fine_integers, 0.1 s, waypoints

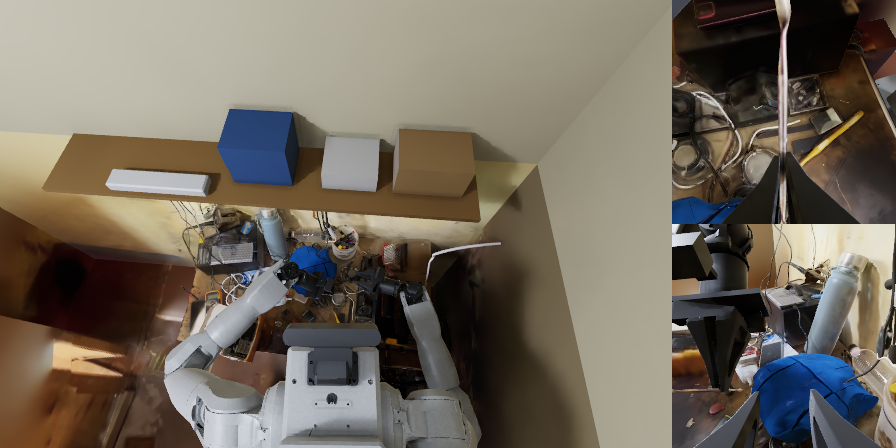R 439 -72 269, 28 95 -11, 95 -29 -7, 31. L 393 26 220, -20 -71 -68, -95 30 -3, 4. Camera 56 -22 1477, 45 2 -89, 1 -100 -2
43929,-7181,26945,-15388,-10628,-13044,3073,39345,2574,22001,14173,-19480,6555,438

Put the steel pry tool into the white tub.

38929,-7252,26945,-14479,-10569,-13689,3022,39751,2180,23401,14213,-18414,6978,0
